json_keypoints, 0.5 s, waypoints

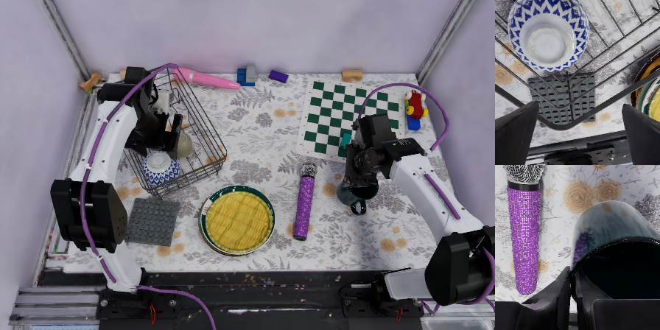R 282 -227 128, 38 14 -91, -5 -98 -17, 6. L 345 260 170, 24 -15 -96, -19 -98 11, 78. Camera -161 46 979, 50 -1 -87, -1 -100 1
{"right": {"points": [236.0, -243.5, 238.1, 282.5, -214.3, 130.7, 281.3, -239.9, 126.3]}, "left": {"points": [316.3, 278.0, 285.2, 335.3, 212.3, 175.1, 353.7, 308.0, 164.8]}}

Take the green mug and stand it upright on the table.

{"right": {"points": [229.9, -235.2, 218.5, 258.6, -227.9, 101.8, 258.2, -247.9, 102.1]}, "left": {"points": [331.0, 284.6, 267.6, 353.2, 234.7, 149.9, 368.7, 331.9, 152.9]}}
